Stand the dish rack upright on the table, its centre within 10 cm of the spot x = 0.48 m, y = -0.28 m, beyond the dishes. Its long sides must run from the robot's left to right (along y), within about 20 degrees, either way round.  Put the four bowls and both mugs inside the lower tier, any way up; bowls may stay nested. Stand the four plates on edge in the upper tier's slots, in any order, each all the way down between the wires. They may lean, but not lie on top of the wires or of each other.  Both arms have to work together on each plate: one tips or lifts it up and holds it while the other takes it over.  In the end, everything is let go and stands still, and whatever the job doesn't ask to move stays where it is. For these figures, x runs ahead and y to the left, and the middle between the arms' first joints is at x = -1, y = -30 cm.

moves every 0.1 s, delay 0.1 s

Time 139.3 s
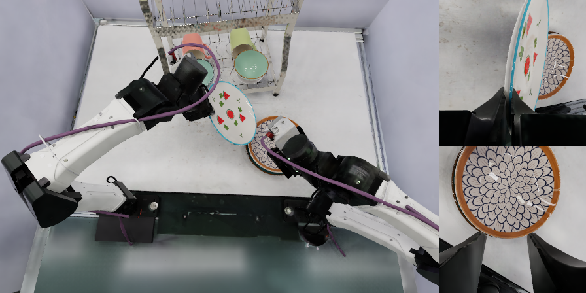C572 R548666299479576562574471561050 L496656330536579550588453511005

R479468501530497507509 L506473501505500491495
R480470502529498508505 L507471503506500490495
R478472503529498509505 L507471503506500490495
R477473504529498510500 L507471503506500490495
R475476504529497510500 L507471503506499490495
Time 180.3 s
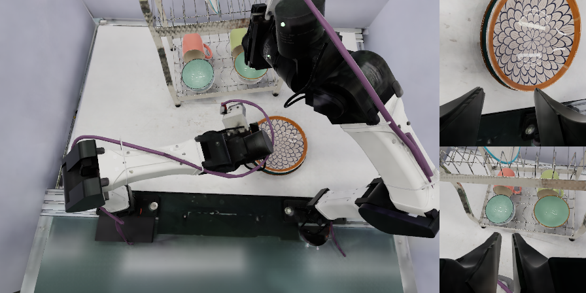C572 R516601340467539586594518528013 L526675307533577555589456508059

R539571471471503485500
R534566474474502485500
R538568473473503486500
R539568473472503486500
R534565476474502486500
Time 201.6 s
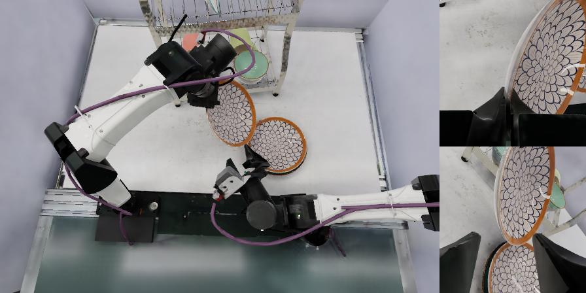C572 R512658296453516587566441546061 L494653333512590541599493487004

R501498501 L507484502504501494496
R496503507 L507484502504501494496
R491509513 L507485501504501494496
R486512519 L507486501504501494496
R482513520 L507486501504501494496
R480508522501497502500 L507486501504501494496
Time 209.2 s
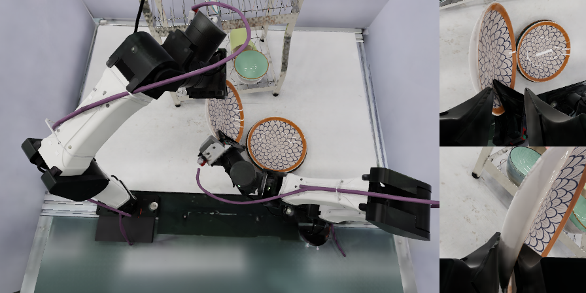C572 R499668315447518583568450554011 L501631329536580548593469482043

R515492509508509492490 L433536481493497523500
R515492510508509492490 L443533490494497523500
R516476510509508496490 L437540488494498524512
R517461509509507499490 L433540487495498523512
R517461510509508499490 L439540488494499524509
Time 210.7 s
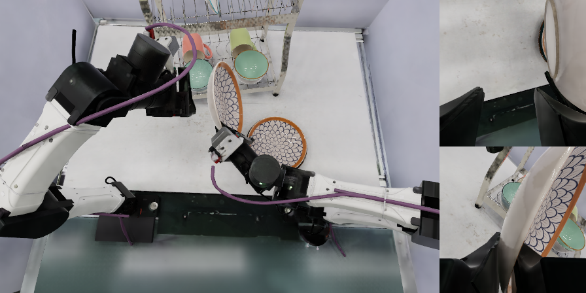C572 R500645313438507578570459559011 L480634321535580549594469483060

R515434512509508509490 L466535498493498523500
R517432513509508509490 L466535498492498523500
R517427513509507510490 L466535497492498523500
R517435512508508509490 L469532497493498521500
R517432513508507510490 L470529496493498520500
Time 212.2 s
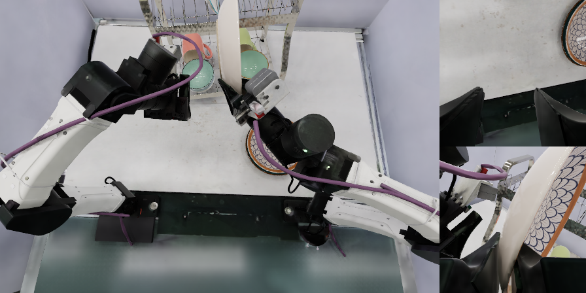C572 R502603320434482573575481563011 L475642321524586544597481484060

R514443526508506509490 L522515488501493499500
R514441525509505510490 L524512493502490496500
R514442527510505510490 L527513495503488494500
R514439535510505511490 L533517492503487494500
R516446531510507509490 L526514493503490495500
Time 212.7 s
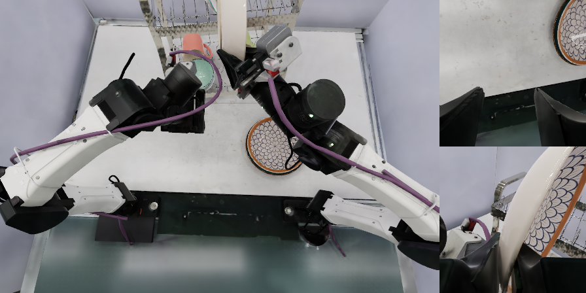C572 R502593330434478572575488565011 L485649315526586544597478487060

R516446531510507510490 L527513495503489495500
R515443530511506510490 L528513497503488494500
R516436537512506511490 L534516495503487493500
R518442531512507510490 L527514495503490495500
R518445532512508509490 L527514495503489495500
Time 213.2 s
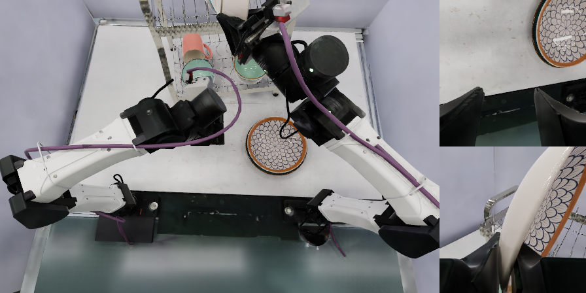C572 R502586344434474571574495567011 L498656309530584545595471492060

R515447533512507509490 L529513496504488494500
R514443540513507509490 L535516494504488493500
R516448533513509508490 L526515495503490495500
R517453534512510507490 L526514496503489495500
R515455535512510506490 L528512497504488493500
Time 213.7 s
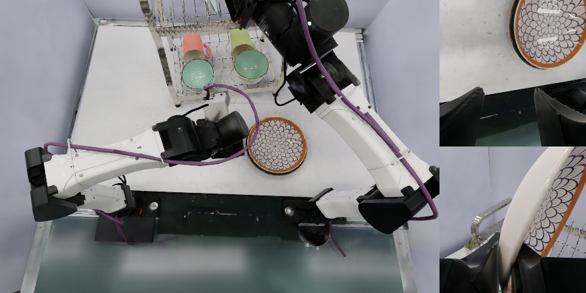C572 R502581358434472570573500569011 L510662305533582547593464497060

R513451541513510506490 L534515495505488493500
R516455534513511506490 L527513495504490495500
R516463536511512504490 L522514500504490496500
R516467535510512503490 L516513506504490496500
R514463536511511503490 L515513508504491496500
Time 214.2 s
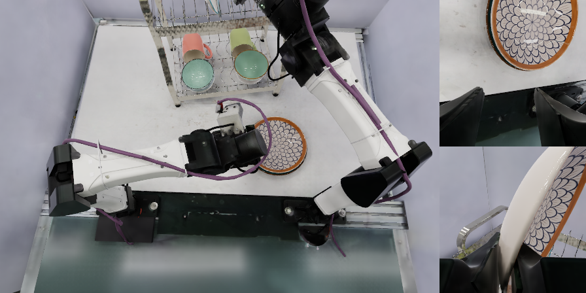C572 R500580371434472569572503570011 L522668301536579550590457503060

R516464534512512502490 L513514507504492498500
R518466524512512502490 L508510505504494499500
R519468519510512501490 L505508506504495500500
R519468515510512501490 L502507507503495500500
R519466514510512501490 L500509509503496501500
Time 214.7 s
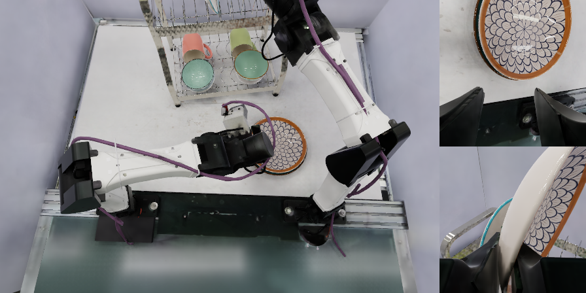C572 R498581381433474570571504570011 L527672303537577552588454506060

R520467514510512500490 L499511508503496502500
R521469515510513500490 L498511507503496502500
R521470515510513500490 L497509508503496502500
R520471515510513500490 L497508509503496502500
R520471515510513500490 L496508510502496503500
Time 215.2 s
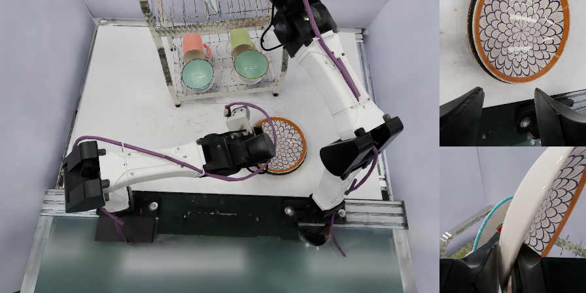C572 R498582384432478570571505570011 L529674304538576552588452506060

R520468512511513500490 L495507510502496503500
R521466509512513501490 L493506508502496503500
R522464507513513502490 L494503506502497503500
R523462506514513502490 L494502504502497503500
R523461506515513502490 L493502504502497503500
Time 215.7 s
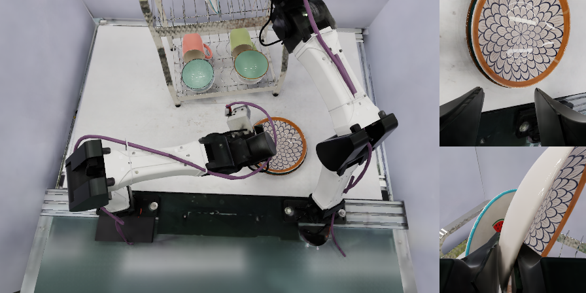C572 R497584386432482571571507570011 L530676305538576553588452507060

R523461505515513502490 L493503504502497503500
R523461505515513502490 L493503504502497503500
R523461505515513502490 L493503504502497503500
R522460505515513502490 L493503504502497503500
R522461505515513502490 L492503504502497503500
R521462505514512502490 L493503504502497503500
R521466506513512502490 L493503503502497503500
R520468506513512501490 L494501503502498503500
R520469506513512501490 L494502503501498503500
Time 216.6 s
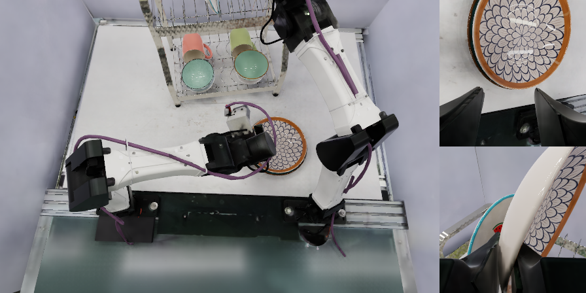C572 R498582386432480571571506570011 L530676306537576554588452507060

R519469506513512501490 L495502502501498502500
R519470506513512501490 L495502502501498502500
R519470506513512501490 L495502502501498502500
R519470506513512501490 L495502502501498503500
R519470506513512501490 L495502502501498502500
R519470506513512501491 L495502502501498502500
R518470505512511502491 L495502501
R516472504511509502491 L495502501
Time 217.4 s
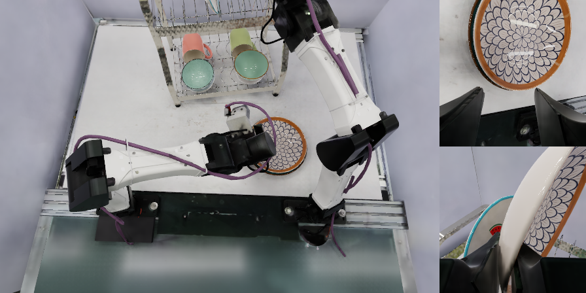C572 R499581386434479572573503568011 L530676306537576554588453507060

R512480503508507502491 L495501501
R508490503504505501491 L496501501
R505496503502504500491 L496501501
R504498503501504500491 L496501501
R504499503501504499491 L496501501
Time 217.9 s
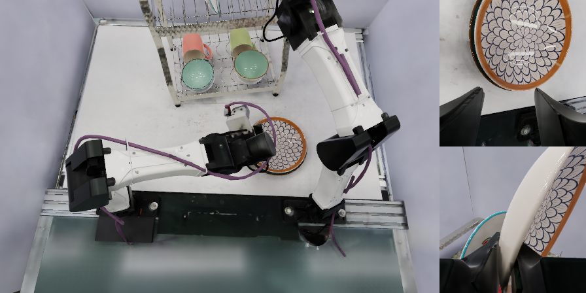C572 R502575387437472573576500565011 L529676306536576554588453507060

R504508504499503498491 L496501501
R504517504498502496491 L496501501
R504525505496501494491 L496501501
R503534506494500493490 L497501500
R503537503493499492491 L497501500
R503535500494499492490 L498501499
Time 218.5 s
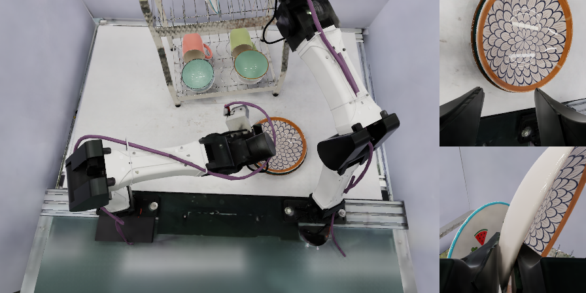C572 R502581390437477574576499565011 L529676306535575555588453507060

R502531496494499492490
R503524492495499493491
R504517489495499493490
R505516489494499494490
R506516489494500494491
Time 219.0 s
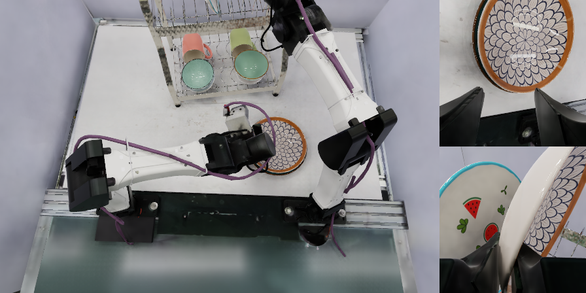C572 R501594392434488574575500567011 L529676306535576556588454508060

R507519489493500494491
R508521490493501494490
R510522491493501494490
R510522491494501495490
R510522492494501495491
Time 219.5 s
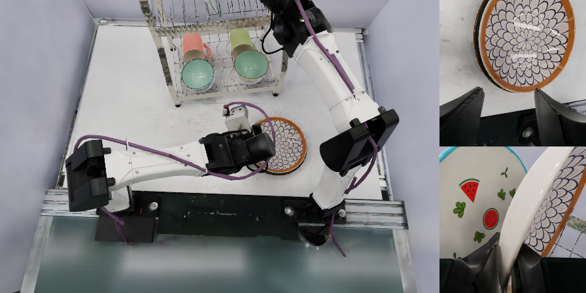C572 R502600391433495574574501567011 L528677306534576555588454508060

R510521493494501495491
R508516494495501496490
R508519496494502496490
R508521496494502496491
R509524497493502496491
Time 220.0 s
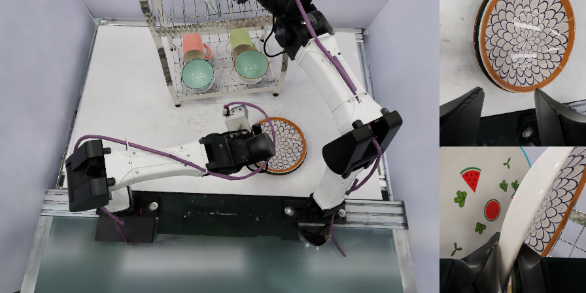C572 R503602390432496573573501568011 L528677306534576556588454508060

R509527497492502495491
R509527498492502495491
R509526498492503495491
R508526498492503495491
R508526499492503495491
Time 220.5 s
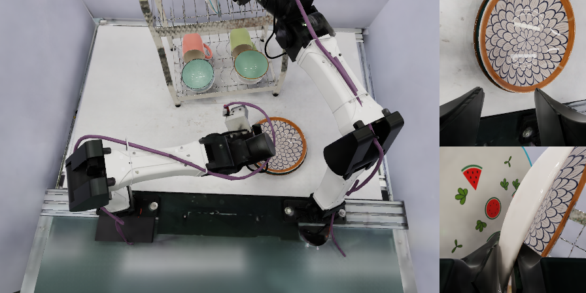C572 R503602389431496572573500569011 L528677306534576556588454508060

R508526499491503496491
R508525499492503496491
R508526499492503496491
R508526499492503496491
R508525499491503495491
R508525499491503495491
R508525499491503495491
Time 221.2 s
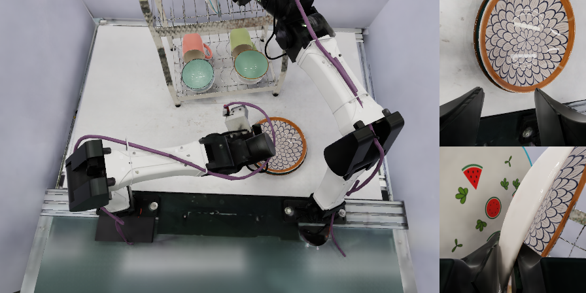C572 R503602389431496572573500569011 L528677306534576556588454508060

R508525499491503495491
R508525499491503495491
R508525499491503495491
R508525499491503495491
R507524500492503496491
R506522502492503496491
R505521505493503497490
R505520506493503497491
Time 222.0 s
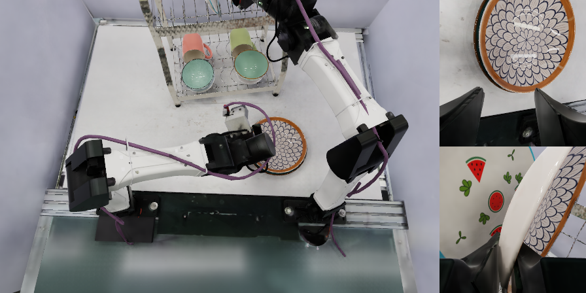C572 R504603387431498572572500569011 L528677306534576556588454508060

R505520506493503497491
R505520506493503497491
R505520506493503497491
R505520506493503497491
R504519506493503497491
R504519506494503498491
R504518506494503498491
R504518506494503498491
R504518506494503498491
R503514505494503498516
R502509503494503498517
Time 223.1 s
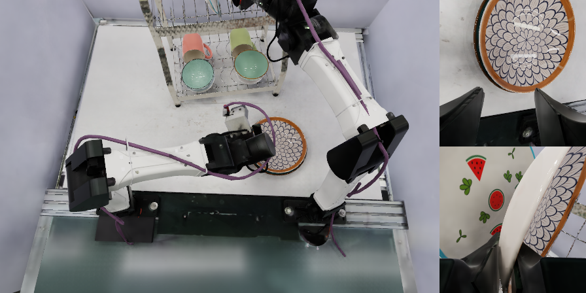C572 R504604387431499572572500569011 L528677306534576556588454508060

R512506493494503498516
R518499480497501499500
R517497477
R521495471498499500500
R521494470
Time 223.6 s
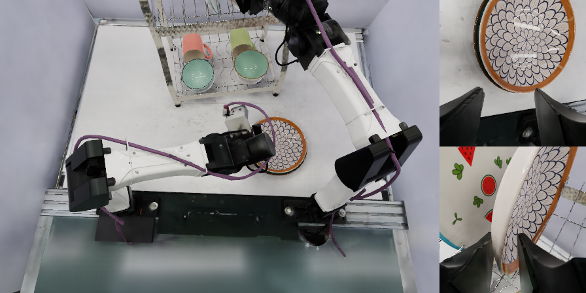C572 R511603383435503576576502565027 L528677306534576556588454508060

R514503476497498499500
R511510471492498498500
R507516466488497496500
R506526462483497495500
R508529458480498494493
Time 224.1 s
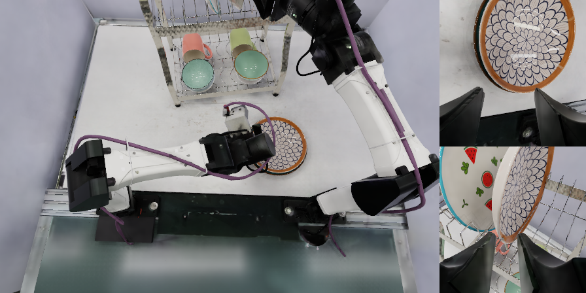C572 R521598372438503578579502562027 L528677306534576556588454508060

R509531457478500494493
R508534457476500494494
R508540457474501494495
R507542457472501494495
R507541459473501494500
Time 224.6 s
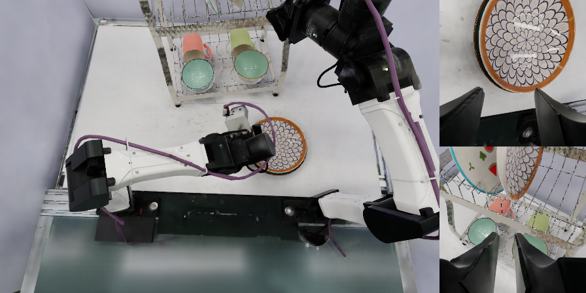C572 R530600356444520580583508556018 L528677306534576556588454508060

R508541460472501494500
R509538460473501495500
R507532463476500497500
R510532464476501497494
R511533466476502497494
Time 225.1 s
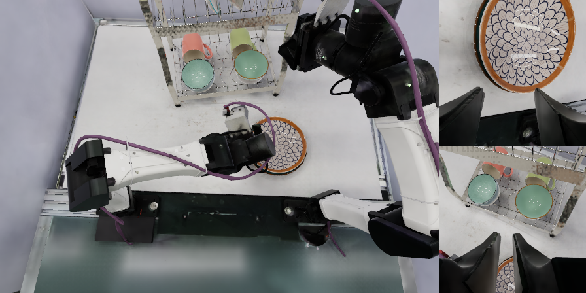C572 R537611343452544576587515546016 L528677306534576556588454508060

R511532471478502498495
R513536475477503498500
R513539476477503498500
R512541478477503499500
R511548480475502498500
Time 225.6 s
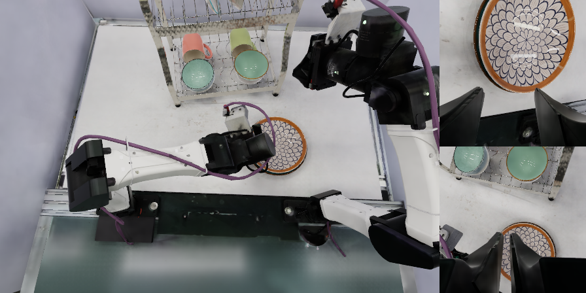C572 R546619334461560569592520535010 L528677306534576556588454508060

R512552482474502499500
R511551483475502499500
R511552483475502499500
R510550482475501500500
R509548483476501501500
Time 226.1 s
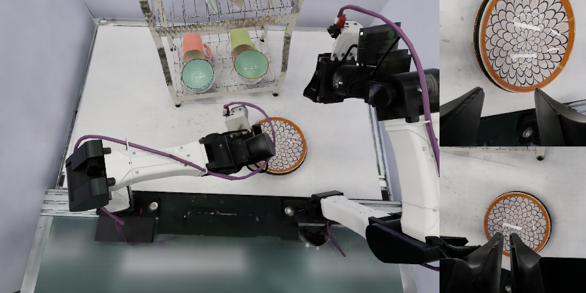C572 R556633329472576558596521519010 L528677306534576556588454508060

R510549483475501501500
R510550484475501501500
R509549484475500501500
R510550484474501501500
R510550484474501501500
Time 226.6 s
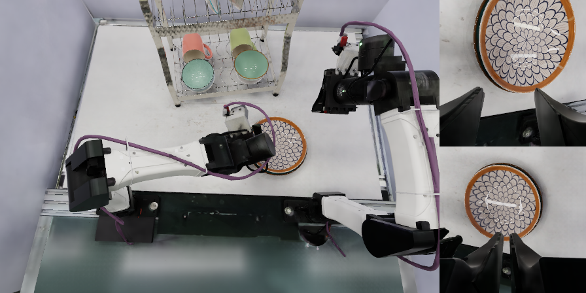C572 R566647325479588544598521505010 L528677306534576556588454508060

R510549484475501501500
R511549483475502501500
R513549482475502501500
R513547482475503501500
R511549483476502501490
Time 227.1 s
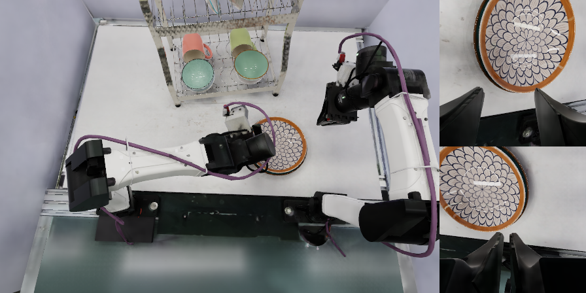C572 R574661321485596525598518492010 L528677306534576556588454508060

R508551483477501501490
R505549484479501501500
R498547488483498502500
R492541493488497503500
R488537494491495503500
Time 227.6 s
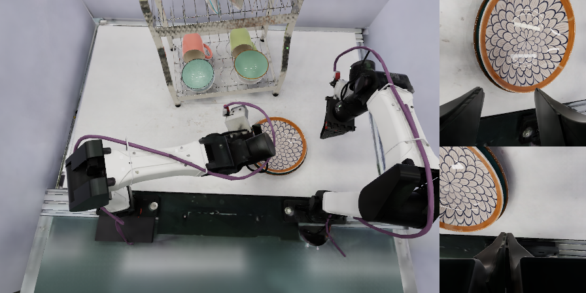C572 R580676317488599506598513485000 L528677306534576556588454508060

R487527495493496504500
R486524496493496504500
R484522495493495505500
R482524494492495505500
R481523492492495505500
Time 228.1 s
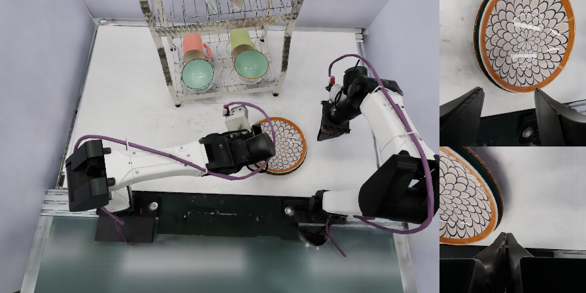C572 R581683318489599506598512485000 L528677306534576555588454508060

R481521492492495505500
R482520491492495505500
R483520491492495505500
R483520490492495505500
R483517490491496505500
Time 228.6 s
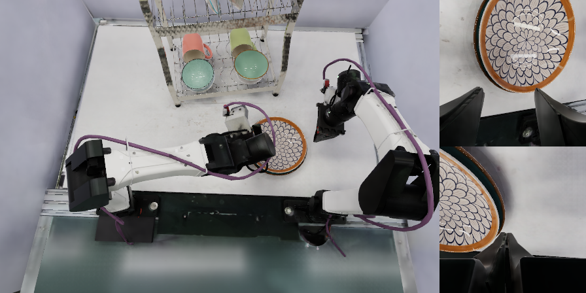C572 R579687318489599506599512488000 L528677306534576555588454508060

R484513490492496505500
R485511490491496505500
R485510489491497505500
R485510489491497505500
R485510489491497505500
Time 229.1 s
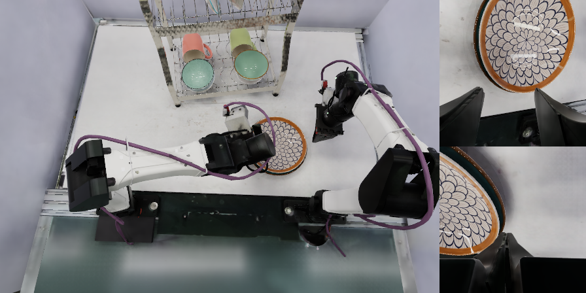C572 R579688318489599506599512489000 L528677306534576555588454508060

R485510489491497505500
R485510489491497505500
R485510489491497505500
R487509489492497504500
R490505491495499504500
R494501492497500503500
R496500493497500502500
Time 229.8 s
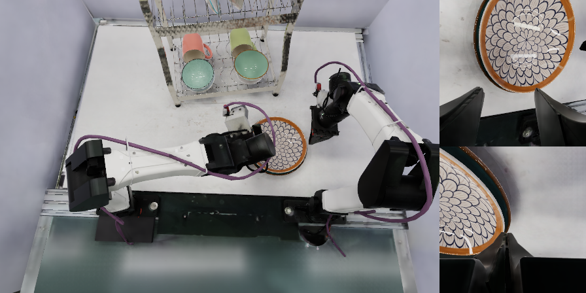C572 R577691317487599501599513491000 L528677306534576555588454508060

R496499494498500502500
R496499494498500502500
R496499494498500502500
R496499494498500502500
R496499494498500502500
R497499495
R497499496
R498499498
hold
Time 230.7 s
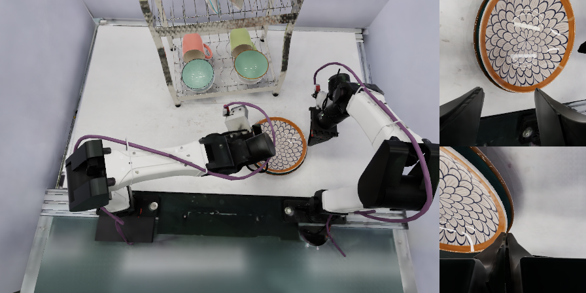C572 R576691316486599499599514491000 L528677306534576555588454508060

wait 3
R499502499
R498505499500499500500
R497507500
R497508503
R497509505502499500500
R497510506
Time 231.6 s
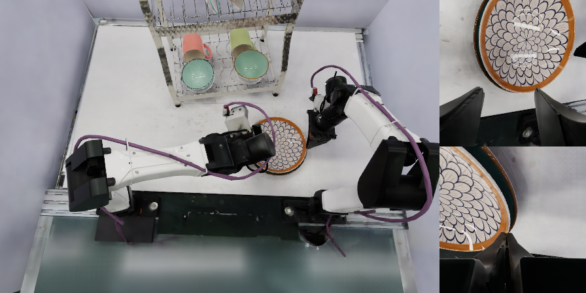C572 R574693314485599497599515492000 L528677306534576555588454508060

R498508507
R499506507
R500504508
R500504507
R500504506
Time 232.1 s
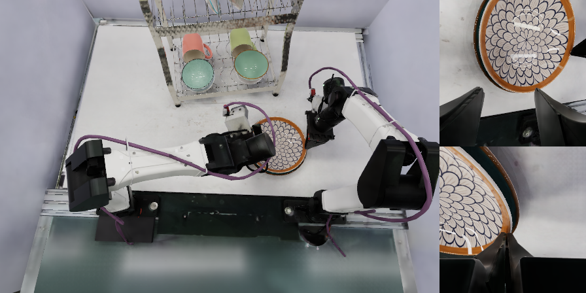C572 R574694314485599497599515493000 L528677306534576555588454508060

R500504506
R500504506
R500504506
R500504506
R500503505
R500501504
R500500502
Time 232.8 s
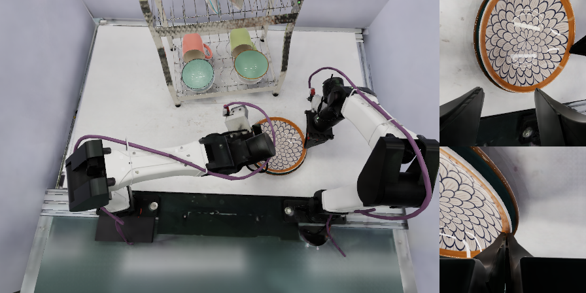C572 R574695315485599498599515493000 L528677306534576555588454508060

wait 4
R500502501
R500505501
R500508500
R500509500
R498512499500498500500
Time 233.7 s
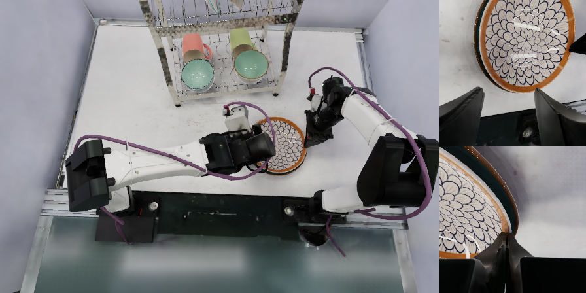C572 R574695316485599499599515493000 L528677306534576555588454508060

R497515497
R494517497499497500500
R492517498499496501500
R490516499499496502500
R491515499499496502500
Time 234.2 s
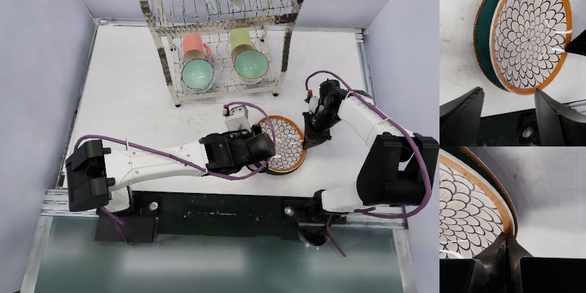C572 R572699315485599499599515495000 L528677306534576555588454508060

R497513500500497499500
R501513499500497497500
R505512498499497496500
R508511497499498495500
R510510497499498494500
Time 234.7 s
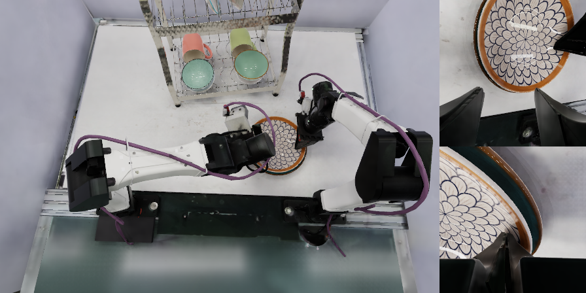C572 R568701316479598499598521498000 L528677306534576555588454508060

R511509497499498494500
R511509496498498494500
R512509495498498494500
R512509495498498494500
R512509496498498494500
R512509496498498494500
R512509496498498494500
R512509496498498494500
R512499496498498493500
R512489496498498493500
R512479497499498493500
R512470497499498493500
R516464500500501495500
R519460502502504497500
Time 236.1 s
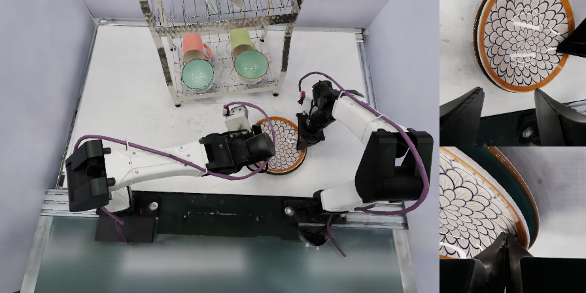C572 R569698315482598496598517497000 L528677306534576555588454508060

R526466502502508497500
R529473500501510497500
R528479499500510497500
R522483500500507498500
R512489501501502498500
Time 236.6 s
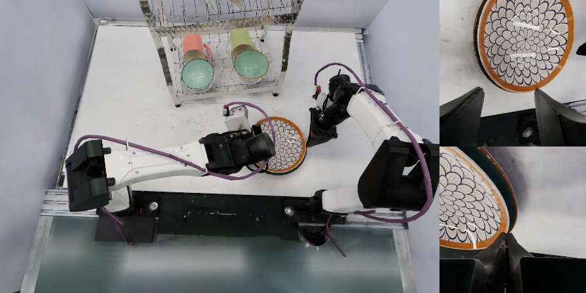C572 R575691315483599498598516487000 L528677306534576555588454508060

R505493502502498498500
R501496503503496498500
R500499503503496498500
R499501503503495498500
R498503502502495498500
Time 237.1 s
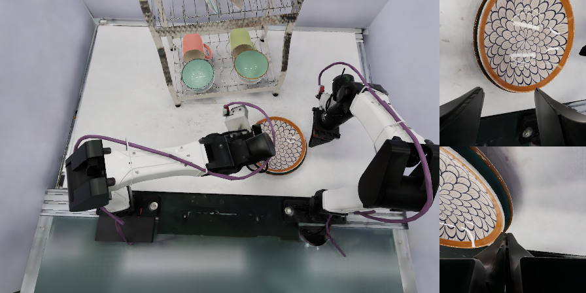C572 R576690315483599498598516485000 L528677306534576555588454508060

R499504501502495498500
R501503500502496498500
R502502500501497498500
R503500501501498498500
R503499501501498498500
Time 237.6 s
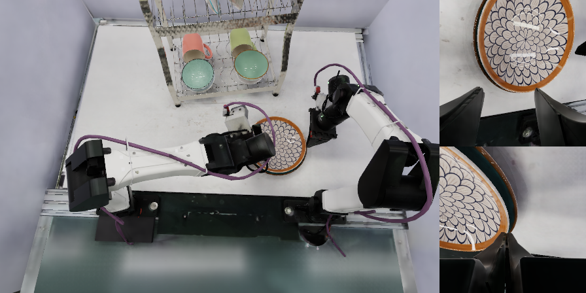C572 R575692315483599498598517488000 L528677306534576555588454508060

R504499501501498498500
R504499501
R504499501
R504499501501498498500
R504499501501498498500
R504499501
R503499501
R502499501
hold
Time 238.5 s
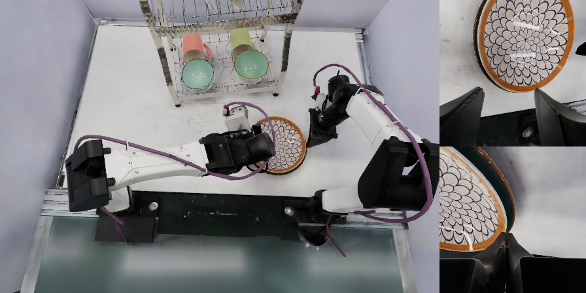C572 R575692315484599498598515490000 L528677306534576555588454508060

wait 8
R499502501
R497504501501499500500
R496507500
R495509499500498500500
R495510497
R497508497
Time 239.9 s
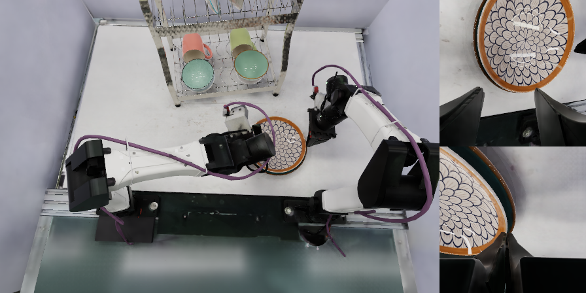C572 R575693316485599500599515492000 L528677306534576555588454508060

R498506497
R499505496
R499505496
R499505496
R499505496
R499504496
R499504495
R499504495
R499504495
R499504495
R499504495
R499504496
